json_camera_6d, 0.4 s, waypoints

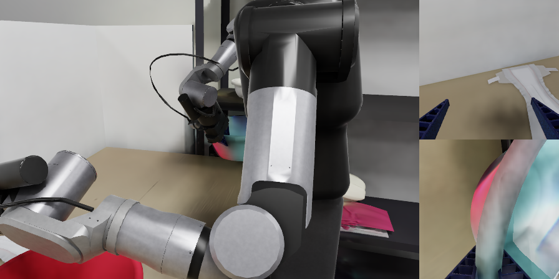R 66 10 1293, 31 57 76, 37 -81 46, 21. L -441 125 588, -84 12 53, 49 -24 84, 103. Camera 520, 0 -96 -29
{"right": {"position": [0.066, 0.010, 1.293], "rotation": [-0.873, -0.141, 0.468, 0.375, -0.808, 0.455], "gripper": 0.021}, "left": {"position": [-0.441, 0.125, 0.588], "rotation": [-0.222, -0.965, -0.141, 0.492, -0.236, 0.838], "gripper": 0.103}}

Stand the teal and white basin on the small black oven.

{"right": {"position": [0.105, -0.013, 1.395], "rotation": [-0.924, -0.111, 0.365, 0.292, -0.822, 0.488], "gripper": 0.000}, "left": {"position": [-0.441, 0.125, 0.588], "rotation": [-0.222, -0.965, -0.141, 0.492, -0.236, 0.838], "gripper": 0.103}}
